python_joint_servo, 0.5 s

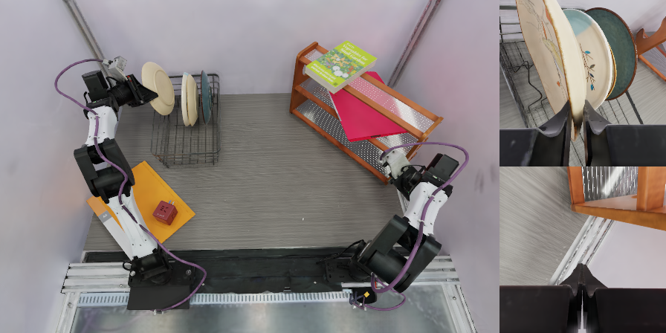R joints -42 66 44 -36 -23 -76, 235 -472 126, 62 -4 -79, 50 -75 43, 0. L joints 20 124 109 -13 53 -9, 571 362 230, 77 -58 -29, -38 -77 52, 9. Camera -194 16 980, 52 1 -85, -2 -100 -2
right.servo_j([-0.737, 1.152, 0.773, -0.629, -0.396, -1.334])
right.gripper.move(0.000)
left.servo_j([0.344, 2.173, 1.895, -0.220, 0.927, -0.161])
left.gripper.move(0.009)

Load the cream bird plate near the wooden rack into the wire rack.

left.servo_j([0.366, 2.270, 1.931, -0.248, 0.967, -0.133])
left.gripper.move(0.000)
